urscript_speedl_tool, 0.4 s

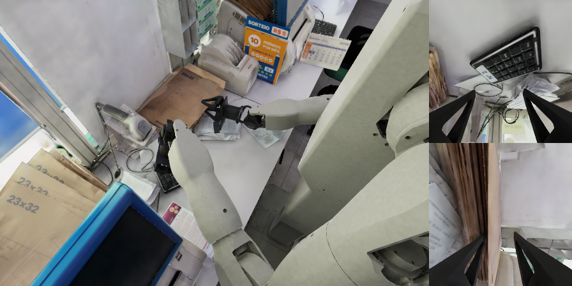R -45 754 633, -93 9 37, -8 -100 4, 53. L -192 767 382, -35 94 0, -2 0 -100, 88. Camera 843, -1 86 52, 100 1 0

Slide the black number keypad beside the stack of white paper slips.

speedl(in_tool([0.000, -0.006, -0.027, 0.13, 0.00, 0.00]), a=5) # right
rq_move(102) # right
speedl(in_tool([-0.013, -0.004, 0.028, 0.00, 0.01, -0.02]), a=5) # left
rq_move(36) # left
